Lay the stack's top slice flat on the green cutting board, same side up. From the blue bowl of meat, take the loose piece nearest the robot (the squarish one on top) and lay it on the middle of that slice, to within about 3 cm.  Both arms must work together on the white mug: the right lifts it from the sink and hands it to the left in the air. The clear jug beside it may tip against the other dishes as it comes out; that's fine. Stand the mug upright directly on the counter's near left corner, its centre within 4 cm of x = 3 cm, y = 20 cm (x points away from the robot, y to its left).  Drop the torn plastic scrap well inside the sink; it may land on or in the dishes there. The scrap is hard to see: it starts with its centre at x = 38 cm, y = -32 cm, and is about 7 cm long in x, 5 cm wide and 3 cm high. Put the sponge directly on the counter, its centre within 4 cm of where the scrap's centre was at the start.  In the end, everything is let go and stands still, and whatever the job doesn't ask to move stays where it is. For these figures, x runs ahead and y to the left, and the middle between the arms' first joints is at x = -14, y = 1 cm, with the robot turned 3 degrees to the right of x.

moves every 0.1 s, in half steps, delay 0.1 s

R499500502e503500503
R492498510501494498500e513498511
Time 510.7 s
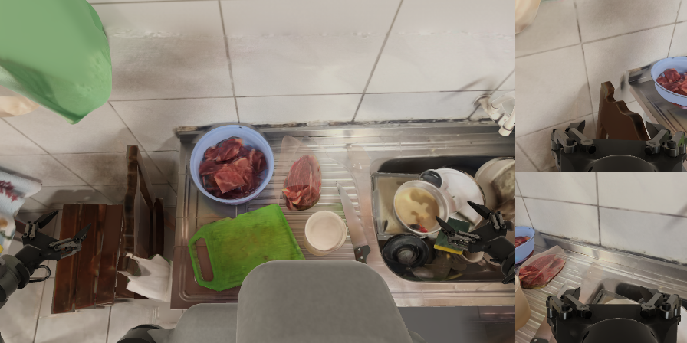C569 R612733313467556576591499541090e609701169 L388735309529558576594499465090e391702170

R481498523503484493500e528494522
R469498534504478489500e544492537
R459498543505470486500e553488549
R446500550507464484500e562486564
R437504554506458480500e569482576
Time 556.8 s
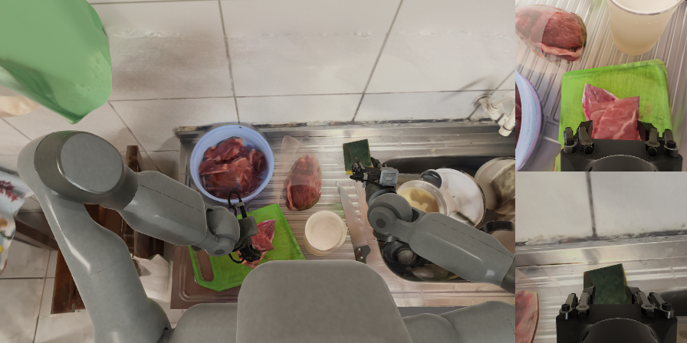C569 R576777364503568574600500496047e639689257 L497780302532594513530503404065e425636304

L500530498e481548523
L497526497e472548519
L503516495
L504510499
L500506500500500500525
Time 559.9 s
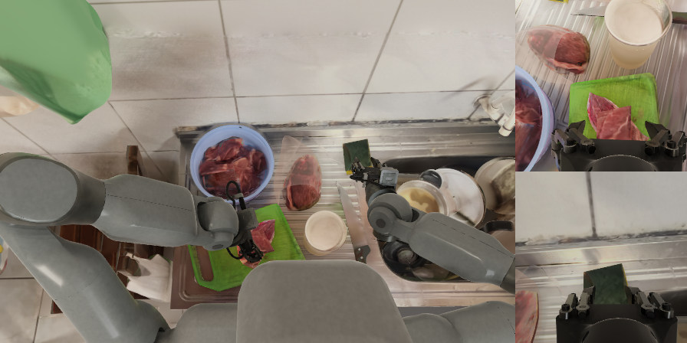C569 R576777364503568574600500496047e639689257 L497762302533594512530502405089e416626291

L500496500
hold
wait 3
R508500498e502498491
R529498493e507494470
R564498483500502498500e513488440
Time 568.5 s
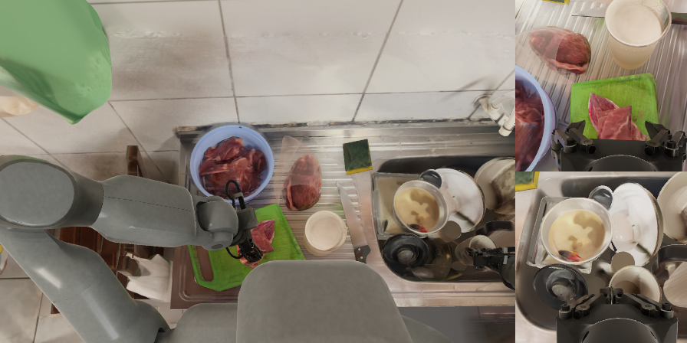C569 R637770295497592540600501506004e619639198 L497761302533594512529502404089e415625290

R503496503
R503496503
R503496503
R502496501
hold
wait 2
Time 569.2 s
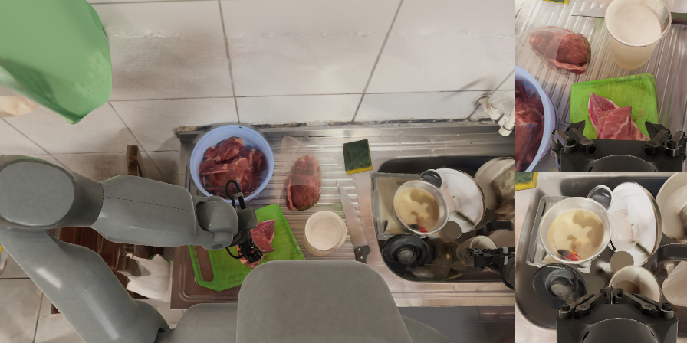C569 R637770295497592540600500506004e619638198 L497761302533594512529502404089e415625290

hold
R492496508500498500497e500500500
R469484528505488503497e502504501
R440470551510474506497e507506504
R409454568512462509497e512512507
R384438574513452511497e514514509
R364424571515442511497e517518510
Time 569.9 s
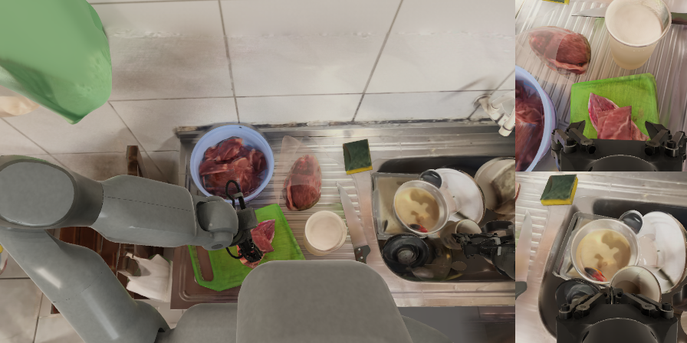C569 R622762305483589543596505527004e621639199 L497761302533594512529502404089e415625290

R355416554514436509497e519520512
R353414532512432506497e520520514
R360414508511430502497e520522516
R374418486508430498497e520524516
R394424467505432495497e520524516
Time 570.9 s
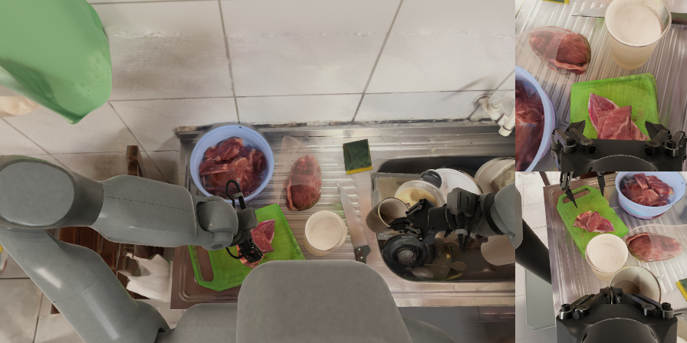C569 R570727298454589506515501599004e629649206 L497761302533594512529502404089e415625290

R496480474502478489496e508512508
R499488486501488494496e506508507
R499494496501494498496e503504505
hold
hold
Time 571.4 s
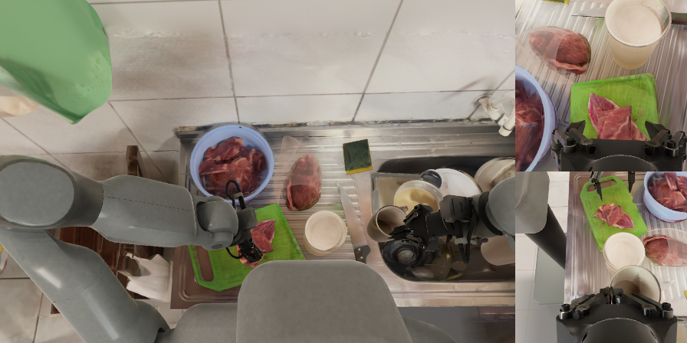C569 R569723293460592500501500600004e630651207 L497761302533594512529502404089e415625291

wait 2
L520498497501504496500e502508508
L571492496505512485500e501532531
L634478492509518467500e499564558
L681454485510520453500e498592572
L701426480507518443500e497614575
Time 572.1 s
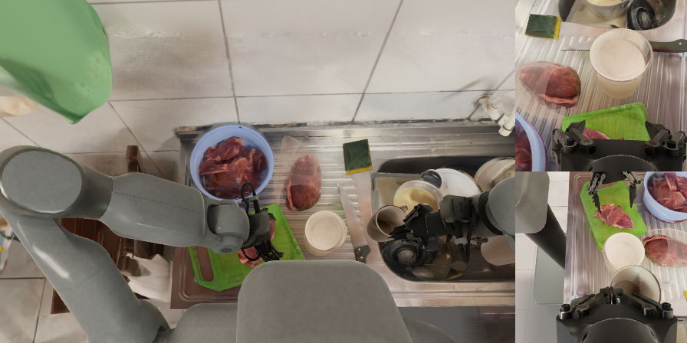C569 R569723293460592500500500600004e630651207 L517757301549586513520503402089e415634298

L695398483506512437500e495622567
L665384492502504440500e496618552
L619392501501498451500e496598536
L570428508499496467500e498564519
L528472504497498486500e500526508
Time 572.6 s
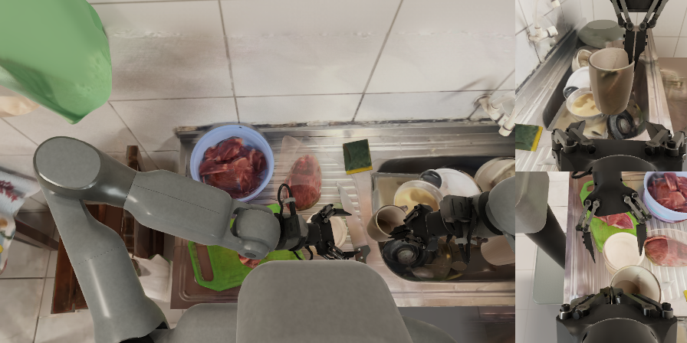C569 R569723294460592500500500600004e630651207 L557733298584553513515500401089e415660311

L505494505
hold
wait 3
L513498503
L526498504
Re478458495 L530500503
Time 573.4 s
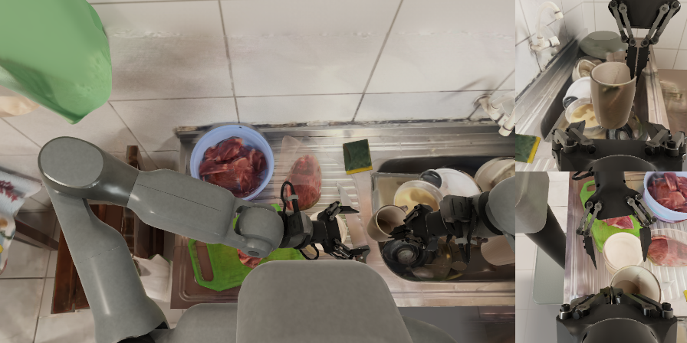C569 R569723294460592500500500600004e630650207 L560730299586550513516498401089e416662312

Re470444493 L519500504
R507502496 L519500504
L526500504
Re473454498 L530500505
Re465442498 L524500505
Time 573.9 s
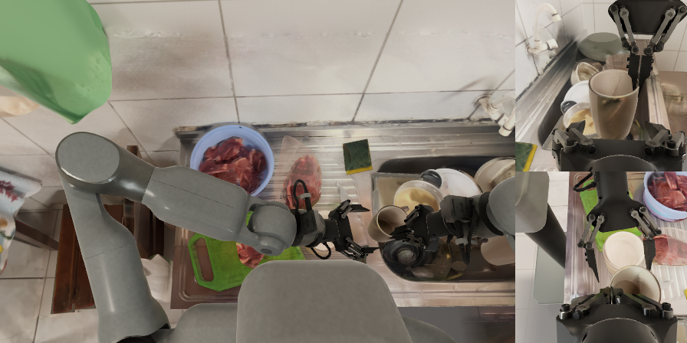C569 R569723293460591501500500600004e627645206 L567730300586549513515498401089e422663315

R504502499 L524500505e519520510
L526500506e521524512
R497500503e472458502 L528498506
R496498501e466450502 L519500504
R503502497 L513502501
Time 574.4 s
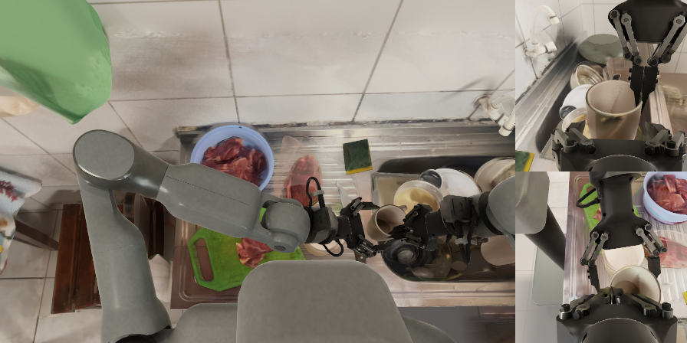C569 R569723294460591501500500600004e622637205 L573730301586549513516498401089e427666317

L506502501500500502460
L502500500500500502460e500514502
L500500500502500500460e499514502
L501498498500500498460
L501498498500500500460
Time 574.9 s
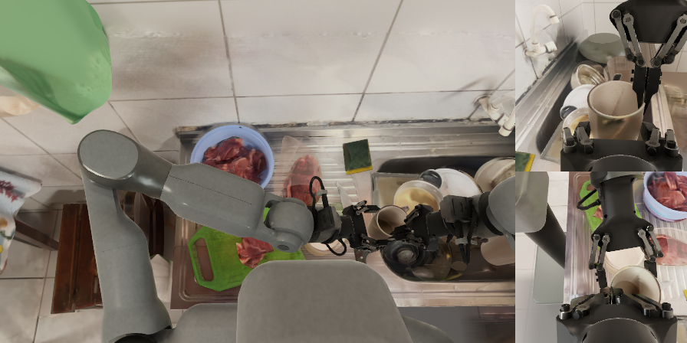C569 R569723293460592501501500600004e620634205 L574730302586550513516499401070e429667318

L501498498500500500460
hold
hold
R498500500500500500525
R498500500500500500525
R502500500500500498519
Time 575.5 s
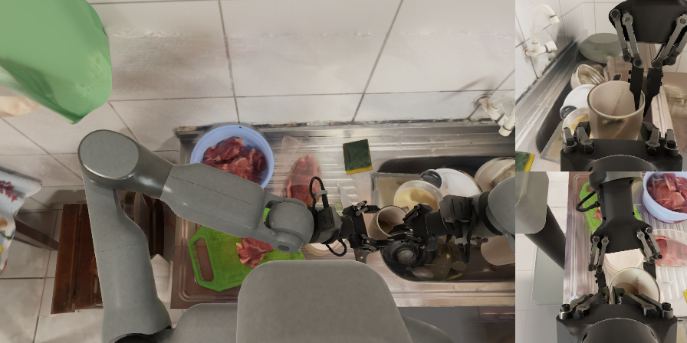C569 R569723294460591501501500600016e620634205 L574730302586550513516499401070e429667318

R504500499498500499505
hold
hold
hold
R500488500501500496500
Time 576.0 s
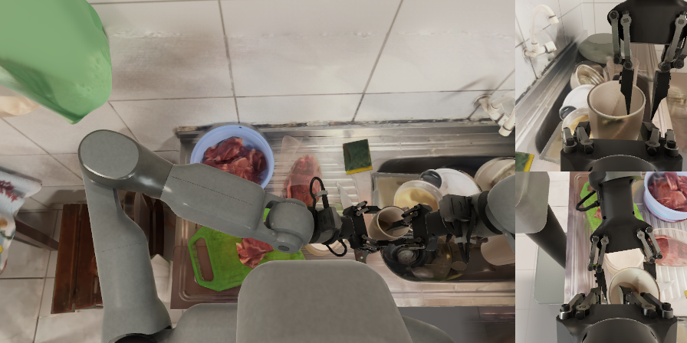C569 R569723293460592500500500600027e619633206 L574730301586550513516499401070e429668318

R500476500501500494500
R500482500e467462498
R502484501501500494500e459454499 Le494518501
R508482498498502490500 Le494522501
R504478501500502492500
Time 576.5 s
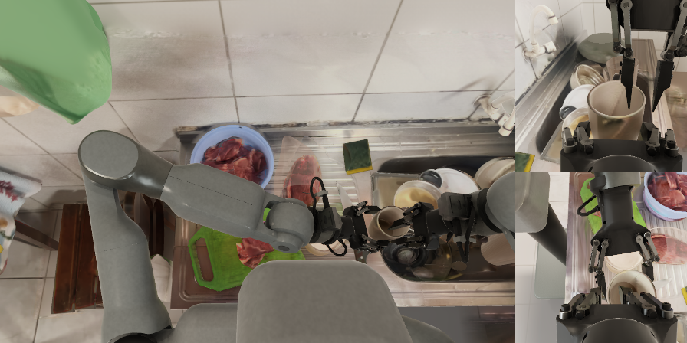C569 R569719293464593500500500600027e614627205 L574730301586550513516499401070e429669318

R500484502501500494500
R500484500499500496532e463464498
R500484500499500496532e455460500
R506484501500502492522 Le494522501
R502486500501500496507 Le494524501
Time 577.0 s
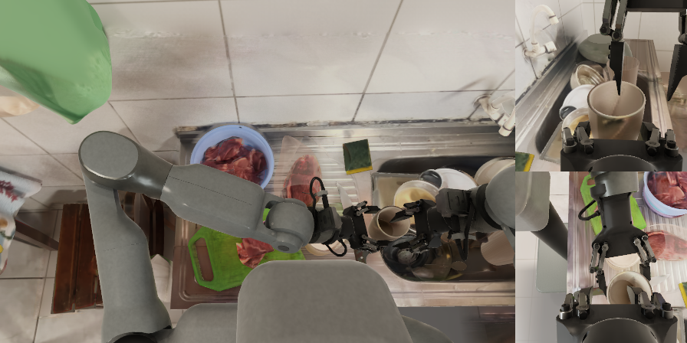C569 R569714293469595500500500600056e607621205 L574730302586550513516499401070e428670318

R502486500499500496500
R500486502e467474501
R500490502e461472501
R504494499499502496530
R502492500500502498530
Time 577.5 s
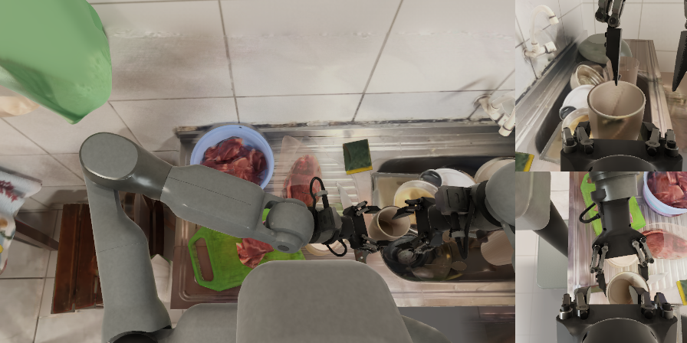C569 R569712294471596500500500600064e601617204 L574730301586550513516499401070e428672318

R500490500500500498520 Le496520501
R500490500500500498505e471482499 Le494522501
R500490500e465478500
R504490501
R502490501
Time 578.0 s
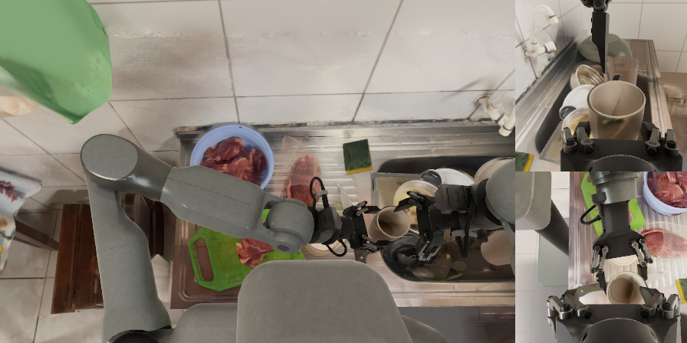C569 R569709293472596500500500600089e596614204 L574730301586550513516499401070e427675319

R500490500
R498490500e471484499
R498492500501500498500e465482500
R504496501
Le498512500
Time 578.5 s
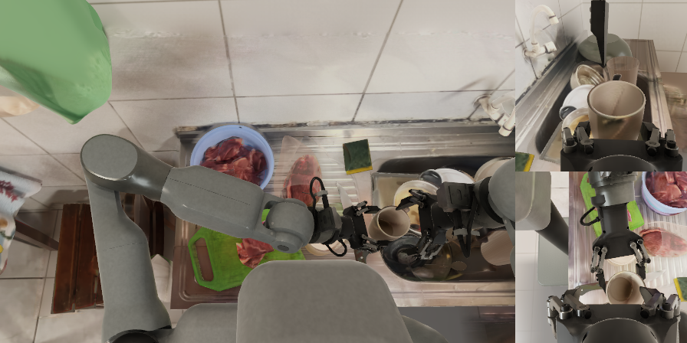C569 R570707294473596500501500600089e592611204 L574730302586550513516499401070e427675319

Le498512500
hold
hold
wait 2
L499500502e494504499
L491500512500498498490e483506496
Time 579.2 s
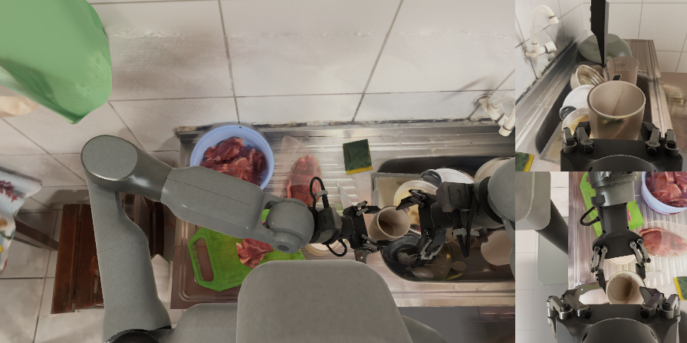C569 R570707294474596500501500600089e591611204 L574730302586550513516499401070e426677318

L482498527499496494490e467506491
L468500538499496494490e452510487
L456504547499494494490e438512480
L445502556498492490490e428514472
L434504561498490490490e418516464
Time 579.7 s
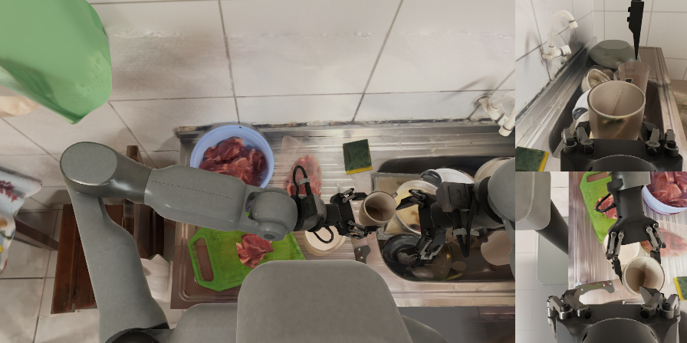C569 R570707294474596500501500600089e591611204 L566729311588545516520497402070e415679314

L422508563498490490490e409520453
L411508560500490490490e404520442
L397512559500488490490e399520429
L389516551500490492490e400520416
L378522541502490491490e402518404
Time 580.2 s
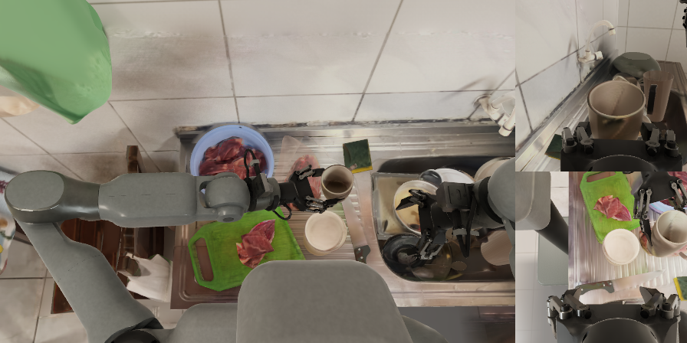C569 R570707294474596500501500600089e591611204 L544729328590536525528495404070e391683299

L371524530503490493490e407516390
L366532515501490496490e414514378
L365532501503492495490e424510368
L364538482502492500490e436506359
L365542468500492502490e449502352
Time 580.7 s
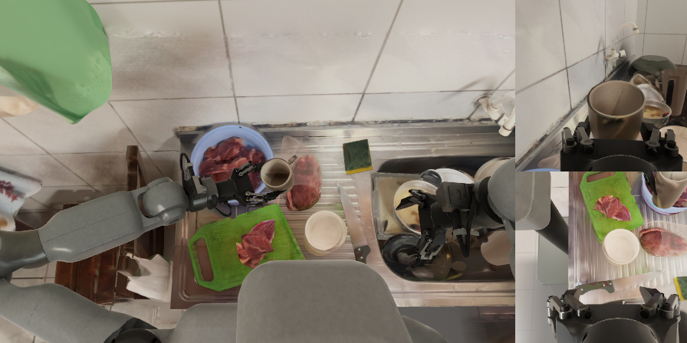C569 R570707294474596500501500600089e591611204 L509736333589530533536498407070e368687268

L372542452500496502490e463496349
L379544438501496504490e477492347
L386544426499496504490e491488346
L398542415499498506490e506482351
L407542411498498509490e520482356
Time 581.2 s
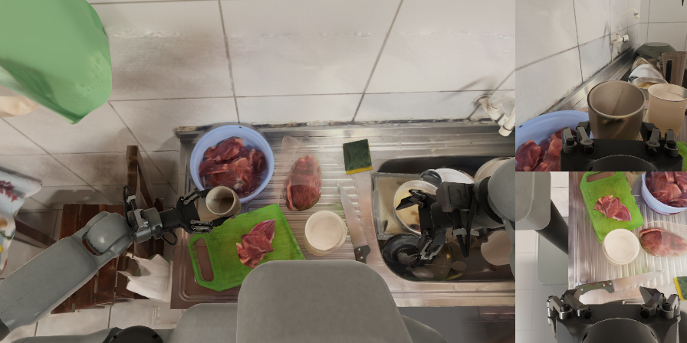C569 R570707294474596500501500600089e591611204 L476747318587533537539501408070e361685228

L420538404496498507490e529480362
L432534401496498507490e540476372
L443534396494500508490e547474384
L454530400494500508490e552474398
L462528406494500508490e553474410
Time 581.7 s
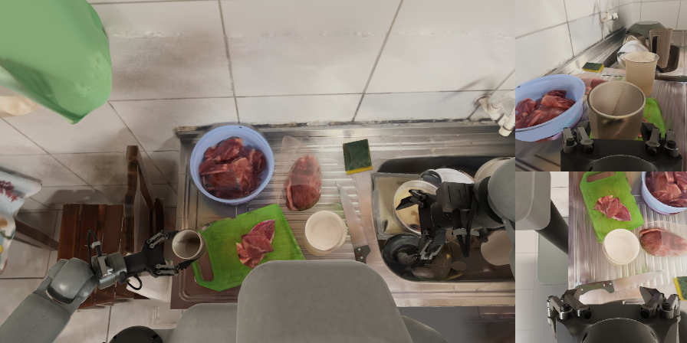C569 R570707294474596500501500600089e591611204 L456756293584541536539503408070e370679195

L471524412491500506490e552476422
L478518423491500506490e549480435
L487514433493502506490e544482449
L492510446e536486461
L497506462496500501490e527490473
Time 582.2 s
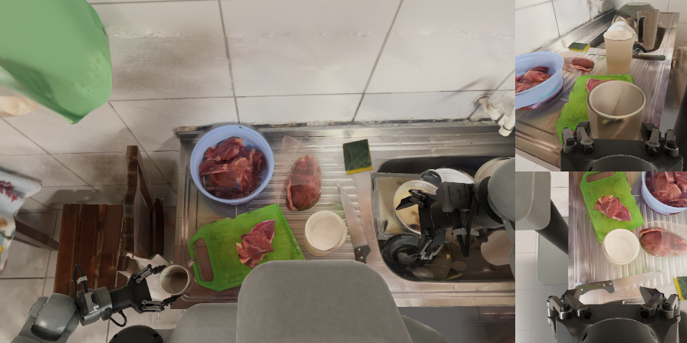C569 R570707294474596500501500600089e591611204 L448762273581549533537500407070e383674177

L498504476e515494484
L504500489e505496495
L505500495
L505500497
L505500497
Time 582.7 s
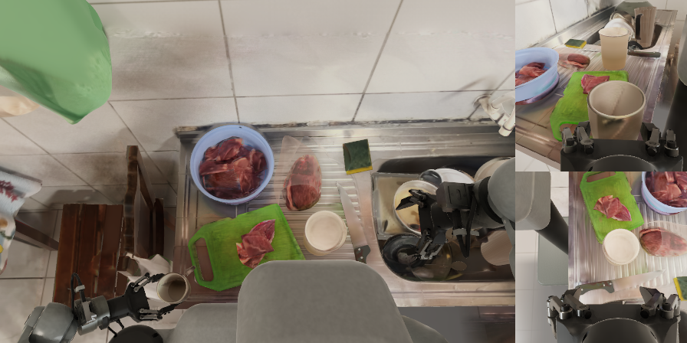C569 R570707294474596500501500600089e591611204 L448763269580550532538499407070e386673173

L503500497
L503500497
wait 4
L502510501500494500490
L502522501500488500490
L500528502500486500490e534542461
L499528504500486500490e543554455
L500526508502484500490
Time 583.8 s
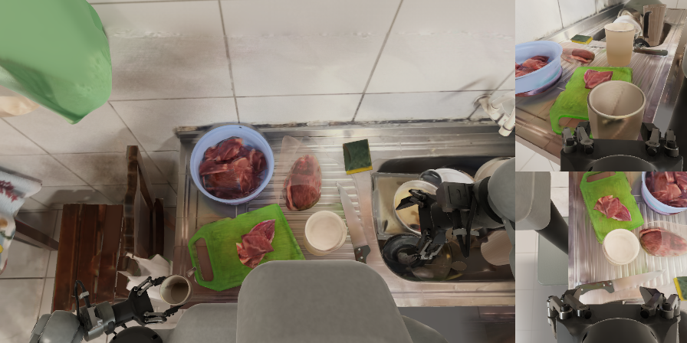C569 R570707294474596500501500600089e591611204 L448767269578550538544499410070e389676170

L499518504500488500490
L499520502
L497526503e512534489
L496530501500496500490e512538489
L497522505
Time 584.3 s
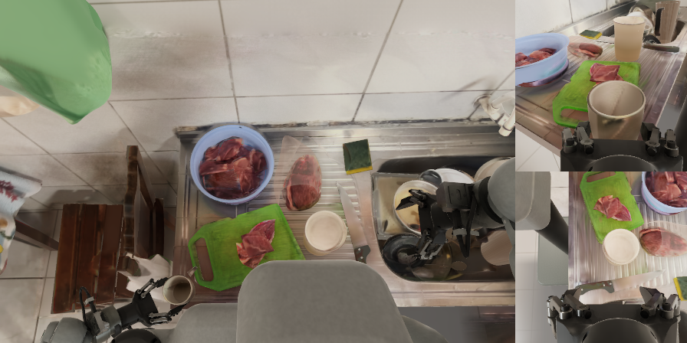C569 R570707294474596500501500600089e591611204 L449773270575550543550499413070e393683166

L499524502
L497528503
L496524501
L496516501
L497514503
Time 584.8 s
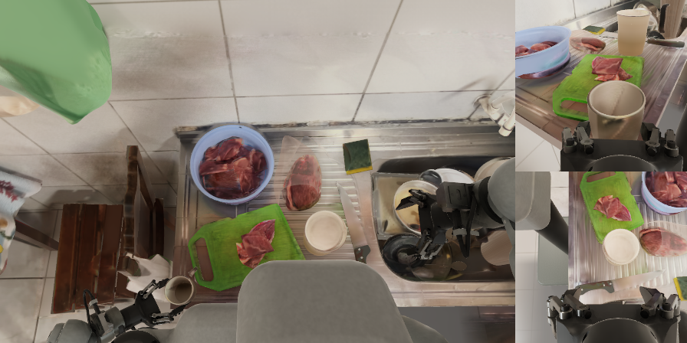C569 R570707294474596500501500600089e591611204 L449779270575550544551498414070e393687166

L497508503500500502521
L499504502500500502521
L499502502500500500518
L496502501500500500506
L496504499
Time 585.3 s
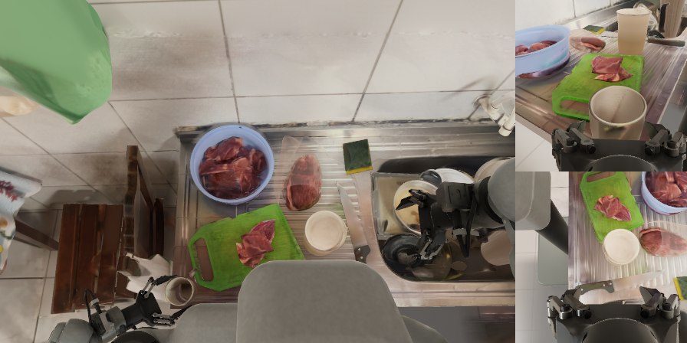C569 R570707294474596500501500600089e591611204 L449780270575549544551499414089e392688167

L496504499
L496504501
L488496494
L481492488
L474490486
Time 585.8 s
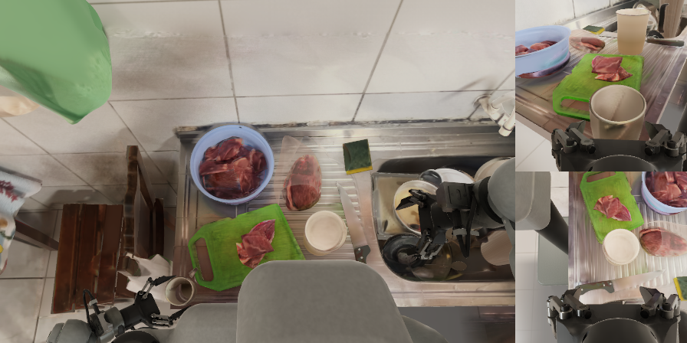C569 R570707294474596500501500600089e591611204 L448779269575549544551499414089e393687166

L476490487
L479488488
L479484490
L479482488
L479480488e526494482
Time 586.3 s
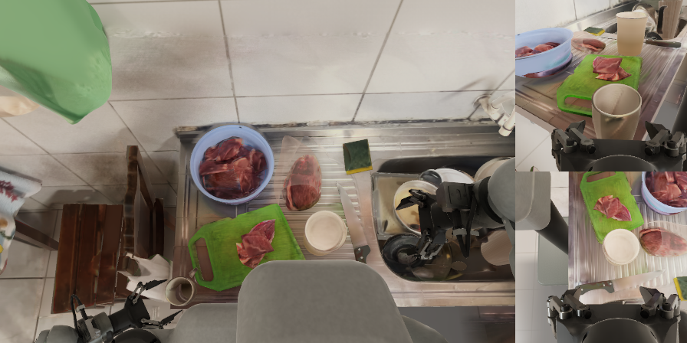C569 R570707294474596500501500600089e591611204 L443776266575549544551499414089e395683164

L479480488e530498479
L478480495
L480480492
L481480490
L481478490e528502481
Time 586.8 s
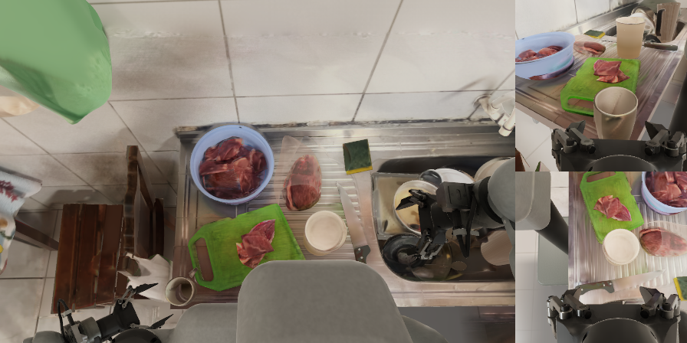C569 R570707294474596500501500600089e591611204 L438770264575549544551499414089e400681161

L486486493e528514481
L493494504
hold
hold
hold
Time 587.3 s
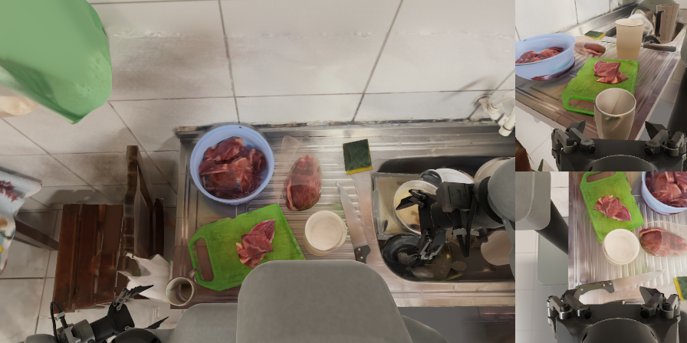C569 R570707294474596500501500600089e591611204 L436768262575550544551498414089e403682159

hold
hold
hold
hold
hold
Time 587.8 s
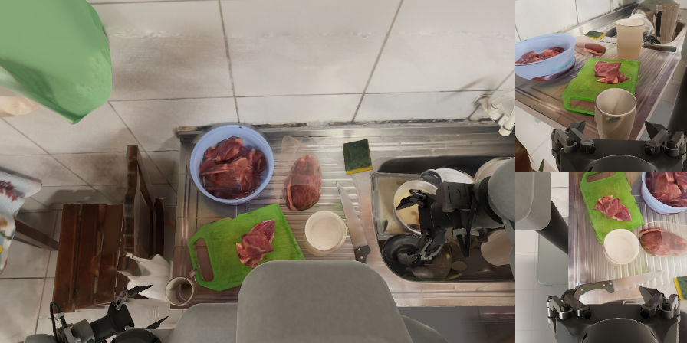C569 R570707294474596500501500600089e591611204 L436768263575550544551499414089e403682159

hold
hold
hold
hold
hold
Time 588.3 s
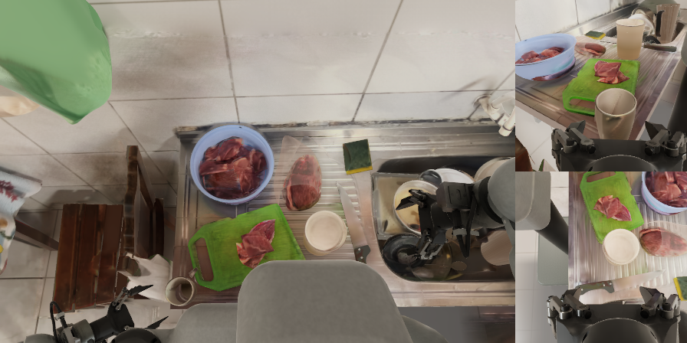C569 R570707294474596500501500600089e591611204 L436768263575550544551499414089e403682159

done
